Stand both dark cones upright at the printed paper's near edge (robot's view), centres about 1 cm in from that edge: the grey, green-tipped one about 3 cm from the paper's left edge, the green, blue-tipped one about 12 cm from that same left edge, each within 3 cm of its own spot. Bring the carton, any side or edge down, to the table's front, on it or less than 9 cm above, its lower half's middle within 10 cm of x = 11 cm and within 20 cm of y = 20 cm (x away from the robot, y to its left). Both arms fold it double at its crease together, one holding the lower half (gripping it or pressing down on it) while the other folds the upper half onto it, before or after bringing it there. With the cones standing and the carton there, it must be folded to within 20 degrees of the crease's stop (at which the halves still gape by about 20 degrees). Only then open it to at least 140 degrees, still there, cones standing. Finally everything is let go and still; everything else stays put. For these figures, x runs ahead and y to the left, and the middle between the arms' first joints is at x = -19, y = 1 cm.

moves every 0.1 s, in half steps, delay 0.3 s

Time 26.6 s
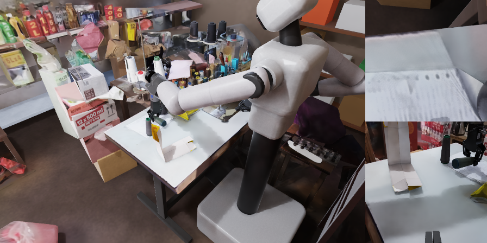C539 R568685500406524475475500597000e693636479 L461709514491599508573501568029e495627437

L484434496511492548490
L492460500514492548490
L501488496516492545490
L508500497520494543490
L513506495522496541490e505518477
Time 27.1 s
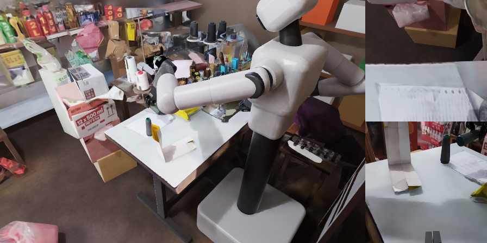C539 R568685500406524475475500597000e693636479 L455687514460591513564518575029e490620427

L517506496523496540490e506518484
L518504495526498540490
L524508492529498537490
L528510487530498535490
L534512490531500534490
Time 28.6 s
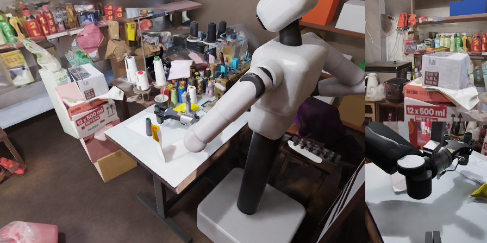C539 R568685500406524475475500597000e693636479 L465690508408496540540500592029e514655414

hold
hold
hold
hold
hold
L500508500
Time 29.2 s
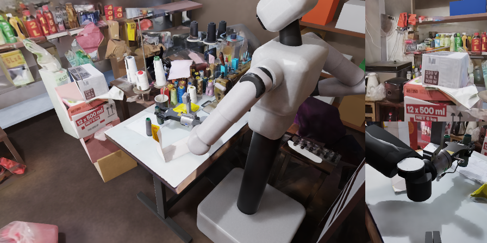C539 R568685500406524475475500597000e693636479 L465691507408496539539500592029e517657414

L500518500
L499524499
L500526500e539524493
L500516500497500500527e536522490
L498516487497496497527
L498504496500500500523
L499502499500500500506
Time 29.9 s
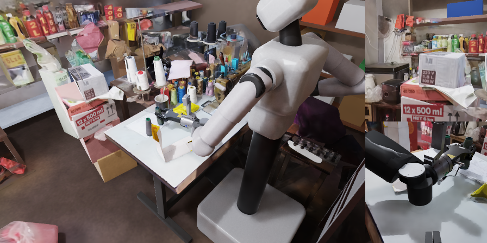C539 R568685500406524475475500597000e693636479 L465694508409496540540500592030e521660414

hold
hold
hold
hold
hold
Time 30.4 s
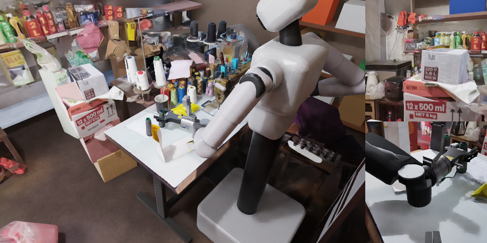C539 R568685500406524475475500597000e693636479 L465695507408496539539500592055e523661412

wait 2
L521492492499502499500
L542482484500504497500
L569472468500512494500e529504424
L584468452498516493500e539500398
L571480419498518487500
L557484408497526486500
R480506490501498499500 L548484400494528489500e495420360
R459512479501496499500 L551486400494530489500e497406373
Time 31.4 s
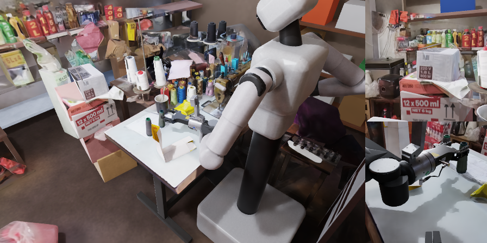C539 R568685500406524475475500597000e692637479 L477690499411500546546501589055e526659397

R432514465501492499500 L547490394494528486500
R414522457500490497500 L548488397492528488500
R404520453501490499500 L548486400494530489500
R402522454501492499500 L551490400492530488500
R401520451501492499500 L535490396491528486500
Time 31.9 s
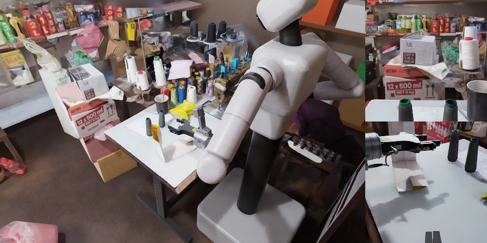C539 R558689494408528472471500596000e687643480 L489687473426511566567499575055e522636368

R401520451501490499500 L521486394491528483500
R401520451501490499500 L484480402488522484507
R402522454501490499500 L456478411486516482507
R403520452501490499500 L439474428489512485510
R404522453503490497500 L428476434490508488507
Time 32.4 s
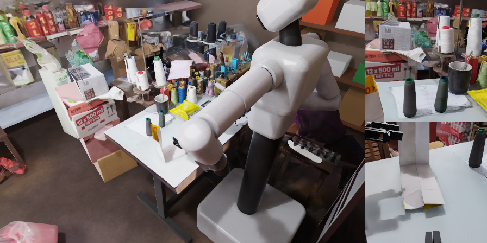C539 R535696482412531465463500593000e669659482 L495683447446523581582493556056e510602363

R426516462501492499500e431526534 L431472448494504492506
R445510474500494500500e451518539 L442474460494504495500e519444503
R475510488 L472486480e514472497
R491502498 L491494495
hold
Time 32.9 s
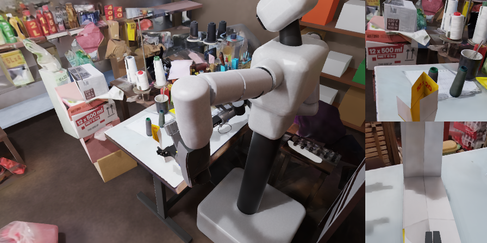C539 R514702471415533459456500590000e649668485 L480678431457536582585486551068e507578369

hold
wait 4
R485508489 L492502512
R469516480 L485504522
R455520470 L479498535
R445524466e446508521 L478498536e512510484
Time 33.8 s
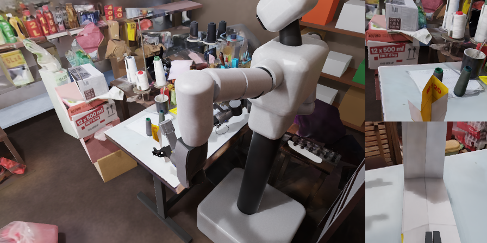C539 R511703470416534458455500589000e645669488 L478677430457538582585486550069e509575368

R461524475e461506534 L478496539e513512482
R483526489 L478492539
R496526499 L483494533
R499520499 L487494532
R503516500e498502528 L517496535500500506493
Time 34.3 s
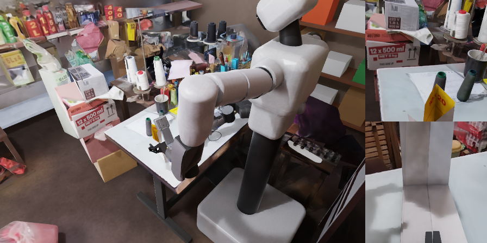C539 R501708463416534458455500589000e636670490 L473678437457538582585487551069e510577366

R504514501e500502535 L546494539495500512493
R506514503 L577498549489500517491
R506512503 L586502554486500525494
R506512503 L592514557486500528500
R506512503e501500523 L590524555486500528500
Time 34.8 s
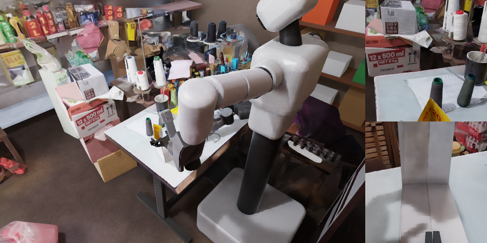C539 R500710463415532457455500589000e635671495 L475678444454538580586497551062e510581365

R506512503e500500527 L579530547487500523500
R506512503 L570534542488500522500
R504512501 L558536534488500519500
R504512501 L548538527491500516500
R506512503 L536538520491500516500
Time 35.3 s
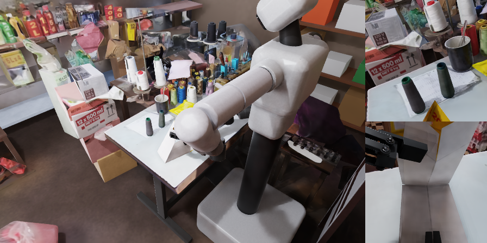C539 R500710463415532457455500589000e635671498 L494683456443536574582529549058e509599363

R506512503e498498523 L533538517491498513500
R504512501e498498523 L520522510496498507500
R504512501 L509508505
R504512501
R504512501
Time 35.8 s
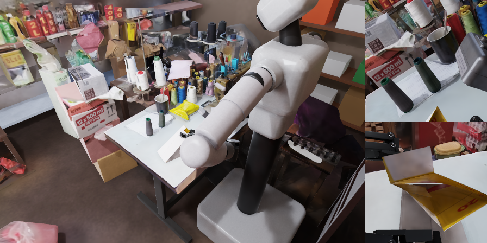C539 R500710463415532457455500589000e635671500 L504692462438533571576546546058e512619365

R506510503
R506510503
R504512501
R504512501
R504510501
R504510501
R506512503
R504512501
R504510501
R506510503 L481486488503500494500
R504512501 L464472478505500488500
R504512501 L439448466509500487500
R506510503 L425436461513500482500
R504510501 L414440454515498481505
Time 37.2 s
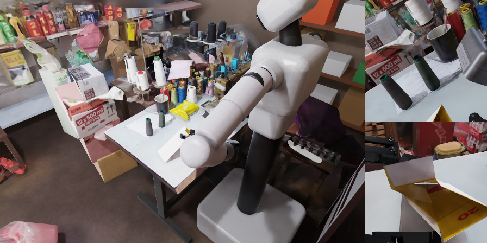C539 R500710463416532457455499589000e634671501 L502692460438535571578543546058e512616365

R504512501e500498521 L413444453516496479505
R504512501e498498523 L410460448515496478505
R506512503 L401472442515496481500
R506510503 L400488441515494481500
R506510503 L401500442515494481500
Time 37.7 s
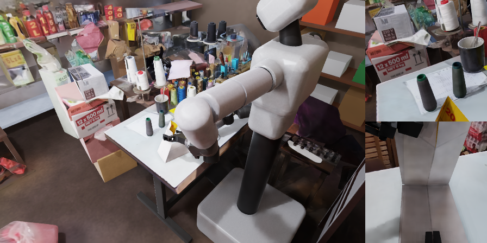C539 R500710463415532457455500589000e634670502 L484680449444537574583518553062e509589364

R506512503 L405518444515496481500
R506512503 L408530443515496481500
R504512501e499498518 L417548449516496479500
R504512501e498498520 L420560454516496479500
R506512503 L430572461516494479505
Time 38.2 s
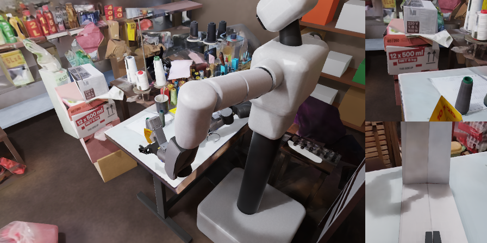C539 R500710463416532457455499589000e634670503 L460681434449538577581492558064e509583365

R506512503 L439576466516494479505
R506512503 L456570477515496484500
R506512503 L467560483511496488500
R506512503 L477550490509496490500
R506512503 L481542494508496491500
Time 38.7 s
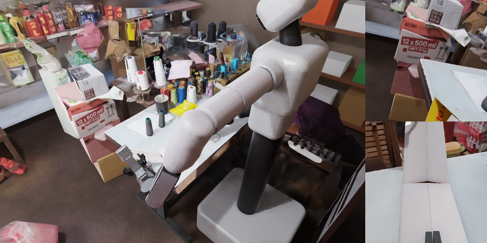C539 R500710463416532457455499589000e634670505 L443698423454536581575467558068e509602364

R503504500 L489522498504498496500
R500496500e496498516 L494504500
Re496498516 L496496502
L497496503
L497496503
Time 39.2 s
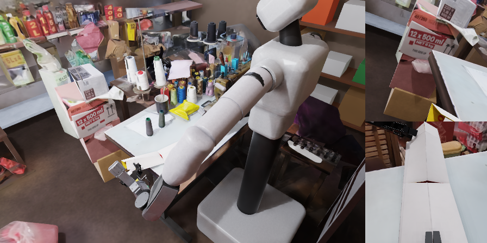C539 R500710463416533457455500589000e633670505 L439709421454535582571458557068e509616366

L497498503
hold
hold
hold
R501476499 L500476500
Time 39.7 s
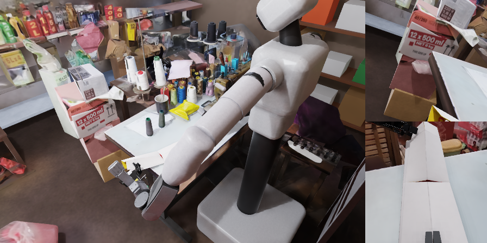C539 R500710463416534458455500589000e634670507 L439708421454534582571458557068e509615366

R503452500 L500454500
R525430514 L513432482
R550422532 L528424466
R551444533 L531444463
R541460524 L530466470
R520476510 L522486485
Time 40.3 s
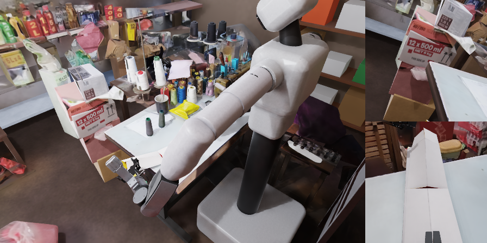C539 R504702465416535458455500589000e637669509 L439697418453533582571458557068e509606364

R504486501 L513498495
R497490497 L509504502
R497490497 L507504501
R497490497 L507504501
R497490497 L506502503
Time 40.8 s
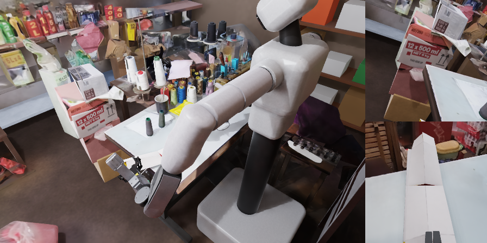C539 R511696470416535458455500589000e646667513 L442690413454534582571459557068e509596363

R497492497
R499494499
hold
hold
hold
hold
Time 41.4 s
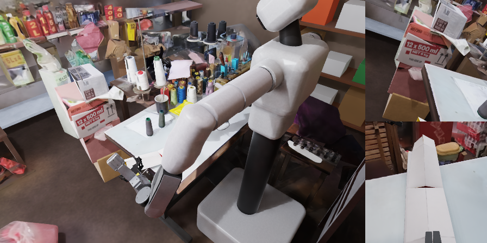C539 R511695469416534458455500589000e646667513 L443691414454534582571458557068e509596363

hold
hold
hold
hold
hold
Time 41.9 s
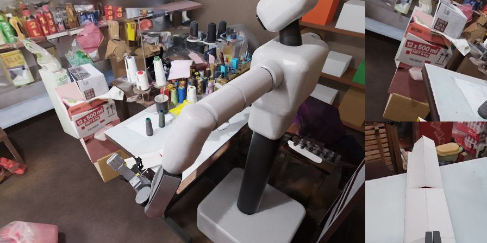C539 R511695469416534458455500589000e646667513 L443691413454534582571458557068e509596363

hold
hold
hold
hold
hold
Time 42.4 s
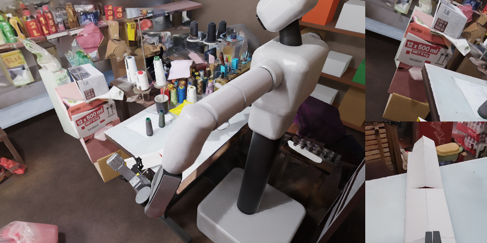C539 R511695469416534458455500589000e646667513 L443691413454534582571458557068e509596363

done
